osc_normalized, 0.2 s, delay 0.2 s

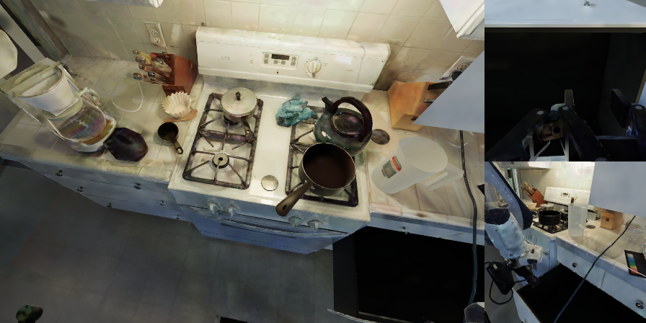R 310 -407 -64, 24 6 -97, -1 100 5, 43. Camera 331 209 804, 46 8 -89, 17 -99 0

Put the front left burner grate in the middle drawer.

[-0.009, -0.002, -0.005, 0.001, -0.006, -0.002, 0.08]
